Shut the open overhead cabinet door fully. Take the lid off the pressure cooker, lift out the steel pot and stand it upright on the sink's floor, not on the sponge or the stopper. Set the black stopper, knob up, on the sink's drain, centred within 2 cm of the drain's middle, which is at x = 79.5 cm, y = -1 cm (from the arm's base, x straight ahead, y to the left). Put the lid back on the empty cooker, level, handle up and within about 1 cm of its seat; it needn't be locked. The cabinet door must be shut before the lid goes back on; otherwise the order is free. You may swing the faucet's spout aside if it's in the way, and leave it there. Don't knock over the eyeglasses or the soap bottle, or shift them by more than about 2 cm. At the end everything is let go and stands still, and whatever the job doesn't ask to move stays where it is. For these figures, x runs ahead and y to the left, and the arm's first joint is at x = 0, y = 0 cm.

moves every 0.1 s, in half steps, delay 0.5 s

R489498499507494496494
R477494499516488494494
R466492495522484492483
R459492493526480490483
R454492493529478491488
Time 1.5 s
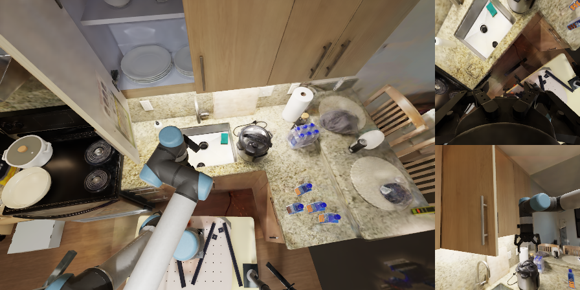C563 R460700321498600499577501436085

R459496493525480492489
R459496493526480490488
R458496492526480490489
R455494491528480489489
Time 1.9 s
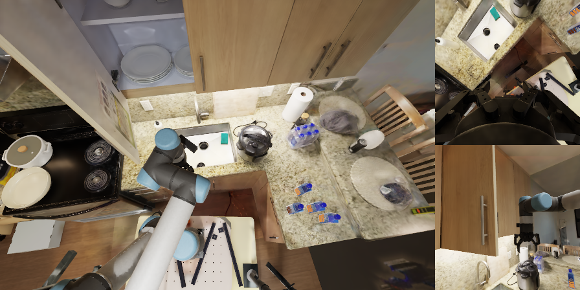C563 R457699321500600506580503440079

R461496492525482492489
R459496493526480490488
R458496492526480490489
R455494491528478489489
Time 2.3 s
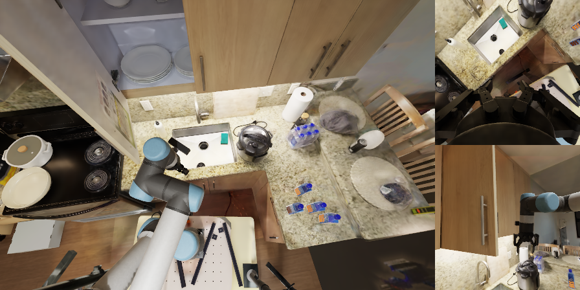C563 R452697320503598518585507447068

R461496492523482490489
R459496493526480490488
R458496492526480490489
R455494491528478489489
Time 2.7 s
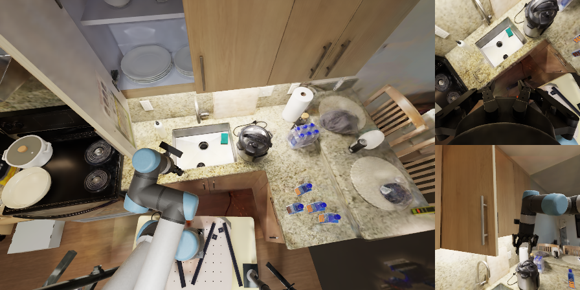C563 R448696320505596529589509455057

R461496492523482490489
R459496493525480489488
R458496492526480490489
R455494491528478489489
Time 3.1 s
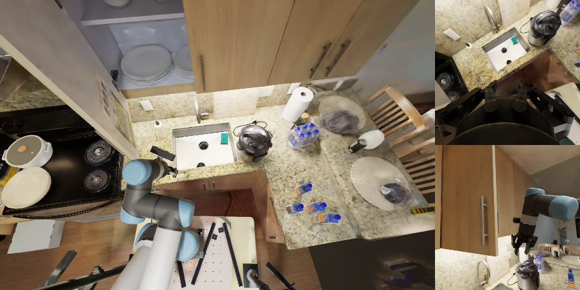C563 R443695319507591540593509463046

R461496492525482492490
R459496493526480490488
R458496492526480490489
R455494491528478489489
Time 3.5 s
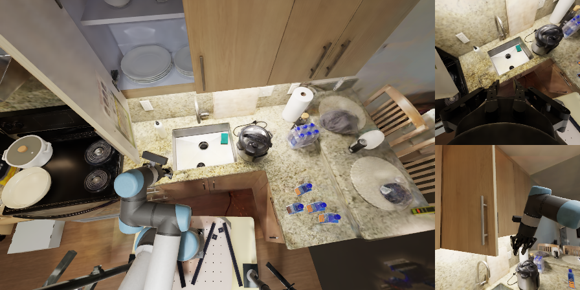C563 R438693319507586550596509472035

R461496492523482490489
R461496492523482490488
R458496492525482492489
R455496491526480490489
